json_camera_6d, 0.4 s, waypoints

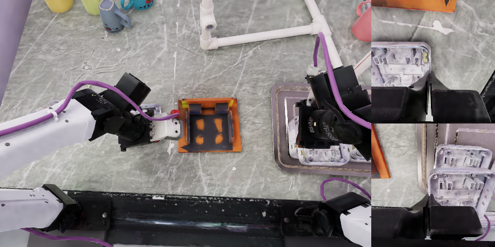R 267 36 622, 1 -1 100, 100 1 -1, 2. L -115 47 706, 38 29 88, 8 94 -34, 2. Camera 706, -2 -34 -94
{"right": {"position": [0.267, 0.036, 0.622], "rotation": [0.014, -1.000, -0.008, 1.000, 0.014, -0.007], "gripper": 0.002}, "left": {"position": [-0.115, 0.047, 0.706], "rotation": [0.922, -0.202, -0.329, 0.082, 0.935, -0.344], "gripper": 0.002}}

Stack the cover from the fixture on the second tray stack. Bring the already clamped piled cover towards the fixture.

{"right": {"position": [0.275, 0.033, 0.623], "rotation": [0.064, -0.997, -0.047, 0.997, 0.066, -0.047], "gripper": 0.000}, "left": {"position": [-0.111, 0.043, 0.710], "rotation": [0.917, -0.207, -0.341, 0.090, 0.940, -0.328], "gripper": 0.000}}
